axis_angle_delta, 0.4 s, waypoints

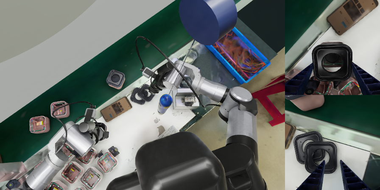R 447 -133 40, 25 33 -91, 62 -78 -12, 37. L 299 212 114, 20 -9 -98, -42 -91 0, 88. Camera 138 25 1112, 25 -9 -96, -33 -95 0

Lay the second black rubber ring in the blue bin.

right position: 0.2 0.3 -2.2; rotation: -0.67 0.73 0.11 1.2; gripper: 3.7
left position: 0.3 0.0 -3.2; rotation: 0.80 0.55 0.24 0.2; gripper: 4.7
